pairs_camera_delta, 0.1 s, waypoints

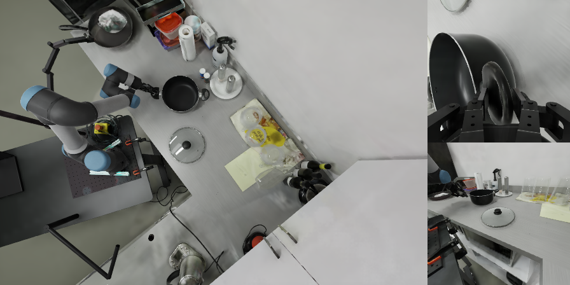R -389 -328 1391, 67 26 69, -69 -12 72, 28. Camera 1473, 1 -10 -100

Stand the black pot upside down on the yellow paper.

position x=+9 y=-4 z=-34 rotation rx=+0.2 ry=-0.3 rz=-0.4 grip=-27
